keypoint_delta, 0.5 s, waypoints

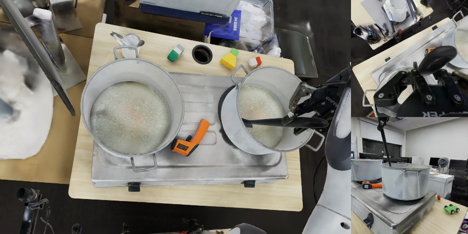R 400 514 139, -31 89 -34, -83 -8 55, 34. Camera 983, 23 94 26, 97 -23 0

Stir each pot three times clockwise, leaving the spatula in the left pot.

R522512537491511549548517513
